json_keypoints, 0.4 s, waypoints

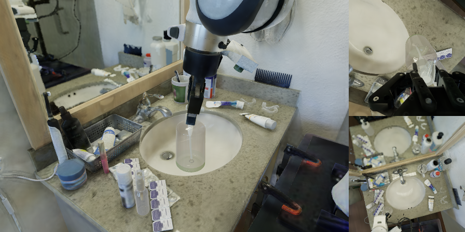R 393 171 212, 9 8 -99, -57 82 1, 30. Camera 112 573 503, 55 -66 -51, -77 -64 -1
{"arm": {"points": [382.0, 160.6, 331.2, 407.6, 150.2, 211.8, 378.9, 191.2, 212.5]}}

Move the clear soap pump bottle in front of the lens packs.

{"arm": {"points": [292.6, 239.1, 305.0, 312.1, 241.4, 186.2, 299.5, 257.0, 186.2]}}
